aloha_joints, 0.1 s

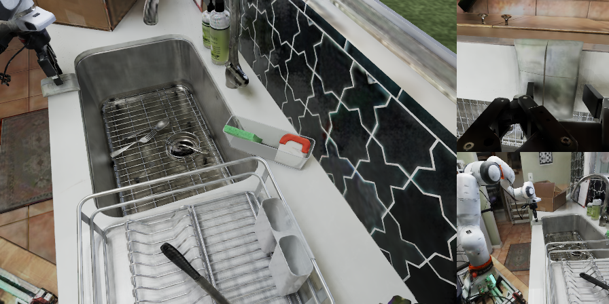R joints -9 14 23 -113 -17 123 66, 583 88 273, 0 -16 -99, 70 70 -12, 61. Camera 11 -739 920, 59 26 -76, 40 -92 0
[-0.165, 0.237, 0.393, -1.970, -0.301, 2.147, 1.156, 0.70]

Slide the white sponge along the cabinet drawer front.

[-0.164, 0.225, 0.392, -1.980, -0.299, 2.155, 1.165, 0.70]
